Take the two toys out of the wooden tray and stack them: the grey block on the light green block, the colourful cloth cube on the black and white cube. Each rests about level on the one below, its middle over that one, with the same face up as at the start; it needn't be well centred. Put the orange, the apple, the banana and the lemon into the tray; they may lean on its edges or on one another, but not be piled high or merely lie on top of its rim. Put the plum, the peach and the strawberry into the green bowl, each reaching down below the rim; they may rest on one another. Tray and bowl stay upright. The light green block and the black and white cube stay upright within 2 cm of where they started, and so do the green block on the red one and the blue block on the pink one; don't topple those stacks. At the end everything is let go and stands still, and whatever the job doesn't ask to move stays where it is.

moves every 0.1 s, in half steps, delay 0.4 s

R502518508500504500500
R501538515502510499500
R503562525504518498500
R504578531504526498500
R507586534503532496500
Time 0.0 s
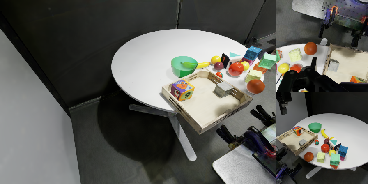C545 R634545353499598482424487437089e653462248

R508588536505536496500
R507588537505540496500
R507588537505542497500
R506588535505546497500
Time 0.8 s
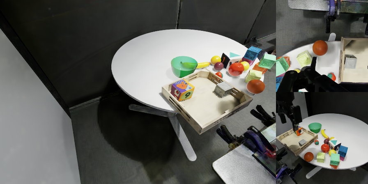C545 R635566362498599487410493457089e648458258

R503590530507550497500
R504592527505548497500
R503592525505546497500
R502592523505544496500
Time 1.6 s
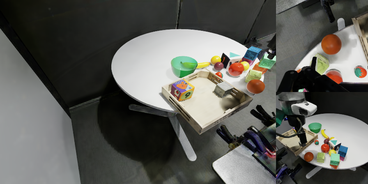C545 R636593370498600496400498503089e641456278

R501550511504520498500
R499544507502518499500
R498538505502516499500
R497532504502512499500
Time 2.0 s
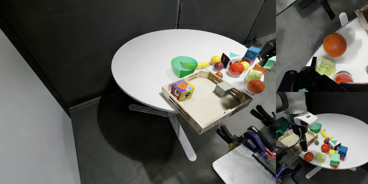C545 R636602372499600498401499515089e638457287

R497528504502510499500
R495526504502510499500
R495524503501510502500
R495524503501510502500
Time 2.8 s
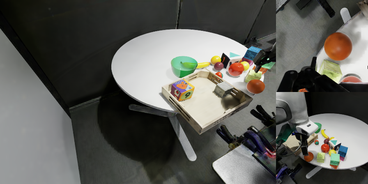C545 R637611373500600499403500526089e635459297

R497502504
R495502504
R497502504
hold
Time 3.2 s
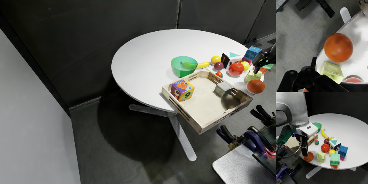C545 R637613373500600499404500527089e635460299

hold
hold
hold
hold
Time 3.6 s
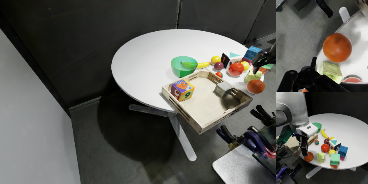C545 R636613373499600500404500528089e634460299

hold
hold
R497520504
R498542505
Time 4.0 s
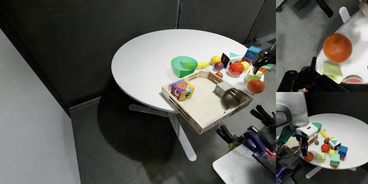C545 R636613373499600500404500528089e634460300

R498570505
R502584504
R504576505
R507568505
R505556506
R505546506
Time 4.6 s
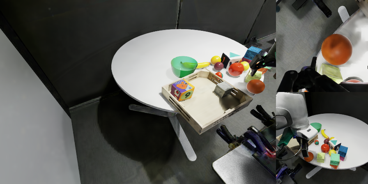C545 R635618373499600501404499529089e633462304

R505540506
R505528506
R503524507
R503520505
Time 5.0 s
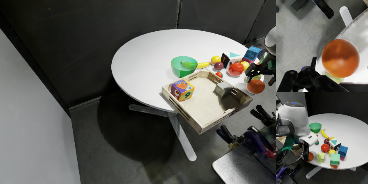C545 R635629373499600500404500529089e630467315

R503520505
R504520503
R504520503
R504514505
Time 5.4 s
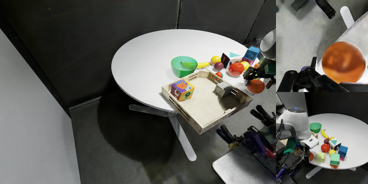C545 R635633373499600499404500529089e630470319

R504508505
R504502505
R504500505
R504498503
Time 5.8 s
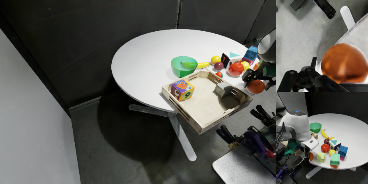C545 R635636373499600499404500529089e630472322

hold
R501498502500498500460
R500498500500498500460
R500498500500500500460
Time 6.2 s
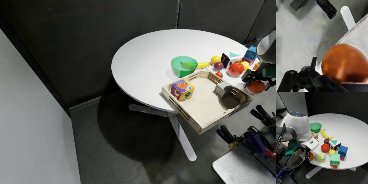C545 R636636374499600499404500529089e630472323

R500498500500500500460
R501500497499500498460
R501500497499500498460
R501500497499500498460
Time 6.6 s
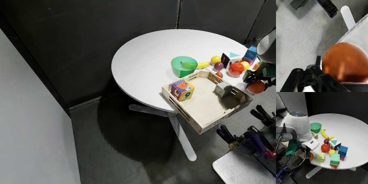C545 R636636374499600500404499528070e630472323

R499478498499500498460
R499454498
R483416501
R463380502
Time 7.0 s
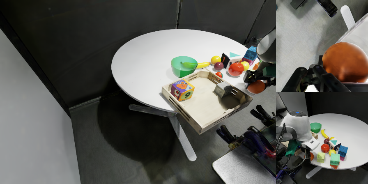C545 R636636374499600500404499528069e630472322

R440374504
R422382500
R414408497
R415434494
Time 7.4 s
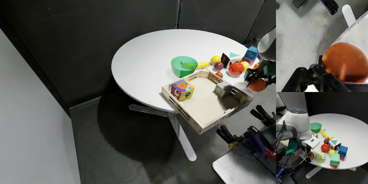C545 R636632376501600500404501527069e628470319

R414456497
R416468505
R414478510
R412484515
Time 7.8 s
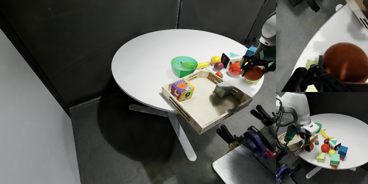C545 R625617379500600501403500526069e628463307

R411492518
R410500521
R410510521496504497490
R411518523496504495490
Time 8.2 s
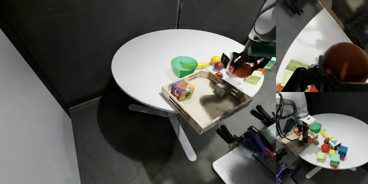C545 R612613381499600501404499526069e625462304

R411526523496504495490
R412532524496506495490
R417544522496506497490
R424554521495506498490
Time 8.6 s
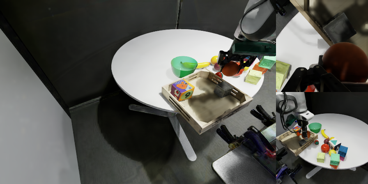C545 R598613383498600502403498526069e621464305

R446544517495506498490
R460550515497506499490
R473552513499506498490
R477550511
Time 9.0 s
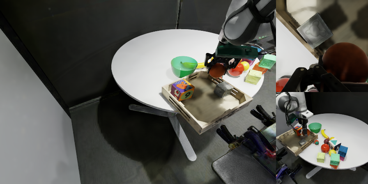C545 R585617386499600501403499526069e615468310

R482548509
R484542508
R487536506
R489528505
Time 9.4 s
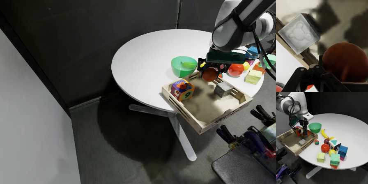C545 R580624388500600500403500526069e609472316

R489520505
R491518504
R492518506
R492518506
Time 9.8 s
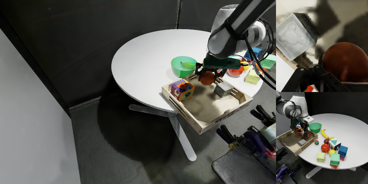C545 R579630388500600500403501526069e607476319

R492516506
R491512504
R493506503
R493502503
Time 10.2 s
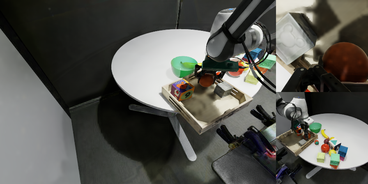C545 R579633388501600500403501526069e605478321

R494500505
R494500505
R495500503
R496500502498504501520
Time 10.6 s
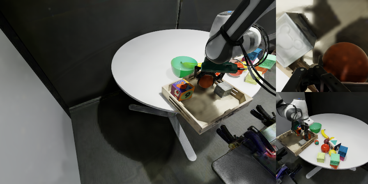C545 R579635388501600500403501526069e605479322

R498500501500502500520
R500500500500500500520
R499500498500500500514
R501500497500500500505
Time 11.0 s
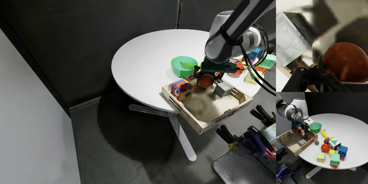C545 R578634388500600500404500527069e605479322

hold
hold
hold
R502480499
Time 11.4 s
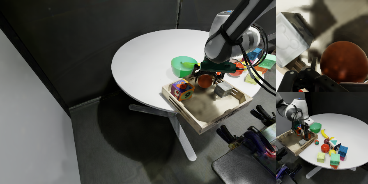C545 R578634389500600500404500528089e605479322

R502460499
R504424500
R509390500
R534388506497498495500
R558398510495496489500
R579424511495494485500
R587448516493494481500
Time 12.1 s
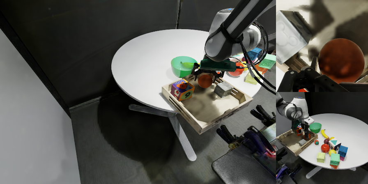C545 R577631390499600501404499528088e606478321

R589464519494492478500
R587472525493490477500
R585476530493490477500
R584478533493490477500
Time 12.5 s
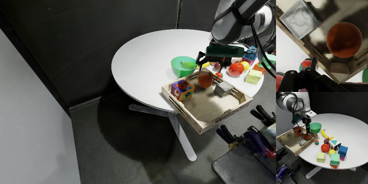C545 R584619394502600500404502528088e611472316

R586484536492490475500
R587490538492488475500
R589494542492488473500
R587496543492486475500
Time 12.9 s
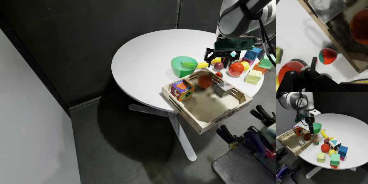C545 R596616398511599498404511525088e613471316

R565496533493488481500
R559494530494490483500
R555492527493490486500
R554490525493490486500
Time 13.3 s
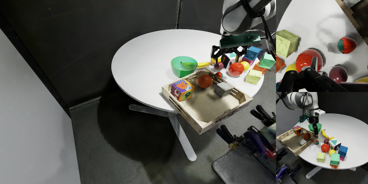C545 R609614404522597497405523522088e613473318

R549490523494490487500
R543492520494492487500
R537492518495492489500
R534492515495492489500
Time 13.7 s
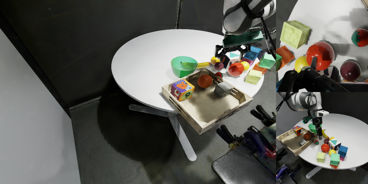C545 R616615407527596496406528520088e612475321

R534490515496492491500
R535490512496492491500
R535490512494494492500
R529490510494494492500
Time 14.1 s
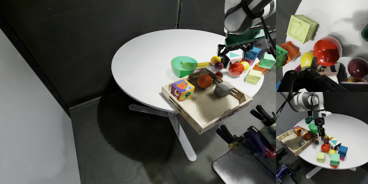C545 R619615409530595496406530519088e612476322

R524490508495494494500
R519490507497494493500
R515490504497494493500
R515490504495494494500
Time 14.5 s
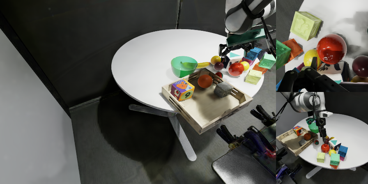C545 R622615411531595496407531518088e613476323

R515488504495494494500
R512490503497494495500
R508494503
hold
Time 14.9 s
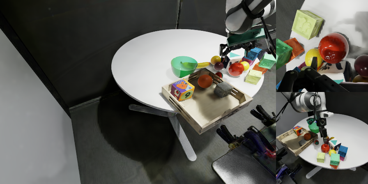C545 R623615411532595495407532518088e613477323

hold
hold
hold
hold
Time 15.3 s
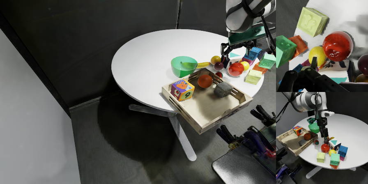C545 R625613412534594495407534515088e613477323

hold
hold
hold
hold
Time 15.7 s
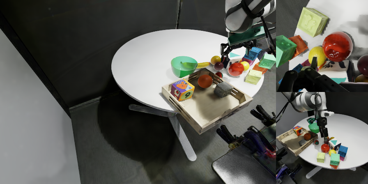C545 R625614412535594495407535514088e612477324

R503520501497502499500
R507540501496502495500
R515562499
R521574501
R518566505
R518560509
R514550511504504505500
R510544511504504505500
R507538510504504505500
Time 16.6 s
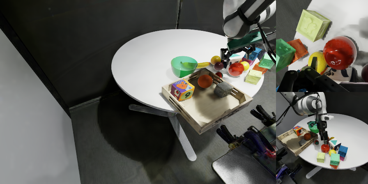C545 R628622410538592492409539513088e610481327

R500530509504504505500
R497528508505504506500
R495526509505504506500
R497526508505504506500
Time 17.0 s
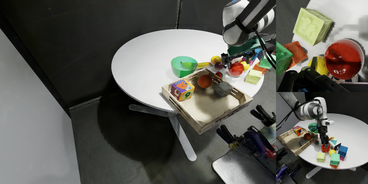C545 R631627410539592492409540513088e609485330

R499526507505504506500
R497526508505504506500
R495520507503504507500
R494516505503504507500
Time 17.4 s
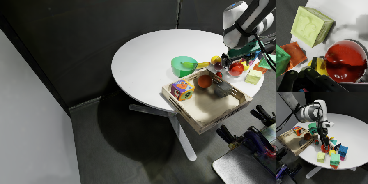C545 R632630410539592492409540513088e609487332

R490512507503504507500
R490510507503504507500
R488510508503504507500
R488510508503504507500
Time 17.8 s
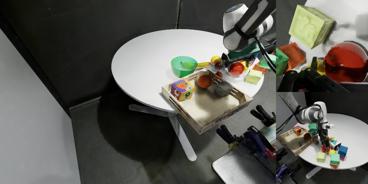C545 R633633410539592492409540513088e608488333

R489508505503504505460
R493506503502502504460
R496502502501502502460
R498502501501500502460
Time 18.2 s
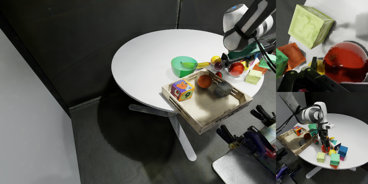C545 R633633410538592493409539513088e609488333

R498502496500500500460
R498504496500500500460
R498502496500500500460
R498502496
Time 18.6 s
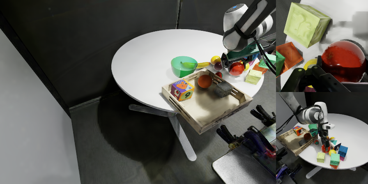C545 R632633411537593493408537515073e609488333

R498502496
R498502496
R498502496
R498502496
R498502496
R498502496
R498502496
R490482498
R481462498
R463424496501502502490
R446386493
R434362478501508506490
R429354463503514510490
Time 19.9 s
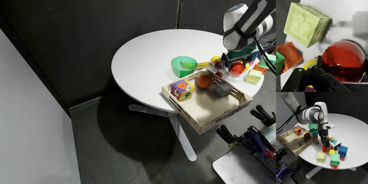C545 R632633411536593493408537515073e609487332

R432372446502516513490
R439396434502518513490
R444420425502518513490
R444438420502518513490
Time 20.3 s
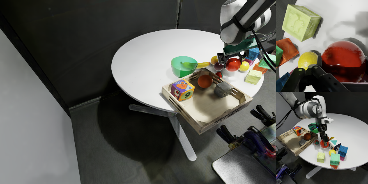C545 R623624412534594495407535515073e609483328

R443452414500518513490
R443460414502518514490
R443468414503518516490
R444474416506518517490
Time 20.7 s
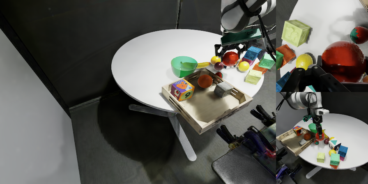C545 R612612406527596496407528523073e612474319

R446482415506518517490
R446486415506518517490
R446490415506518517490
R447492417506518517490
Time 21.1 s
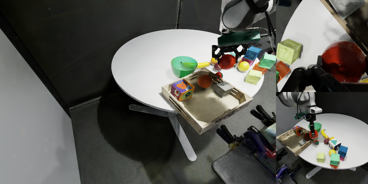C545 R602610396520598495407521530073e613469312

R448496419505516515490
R448498419505516515490
R449504420504516513490
R449508422504514513490
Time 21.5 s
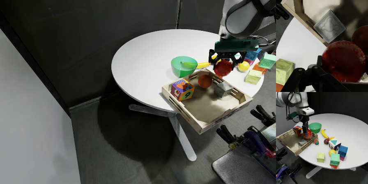C545 R592612384511599497408512538073e615466307

R453520429503512512490
R456528435503510510490
R472520456501508506490
R486530476502506504490
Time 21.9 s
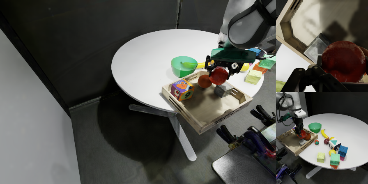C545 R583615373504600499411505545073e614464304

R496538491
R499542498
R501544502
R503538505
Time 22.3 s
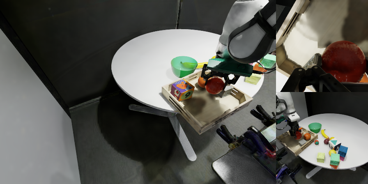C545 R577620365500600500412500547073e612465303

R502530508
R502522513
R500514513
R499512516
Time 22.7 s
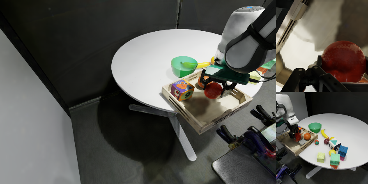C545 R577627363500600500413500550073e608468306

R498512514
R498514514
R498512514
R498512514
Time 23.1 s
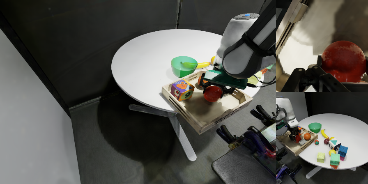C545 R578630363500600500413500550073e606469309

R498512514
R498512514
R498512514
R498510514
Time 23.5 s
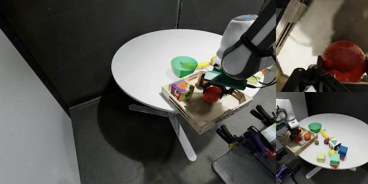C545 R578631363500600500413499550073e606470309

R498510514
R498510514499496498516
R498510514499496498516
R498510514499496498516
R497508512499496498510
R499502512
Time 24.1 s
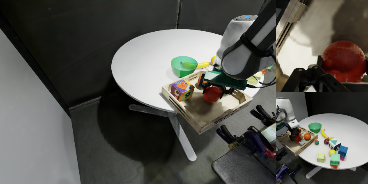C545 R578631363499600500413499550073e606470310

R499498507
R502494504
R504492500
R505494497
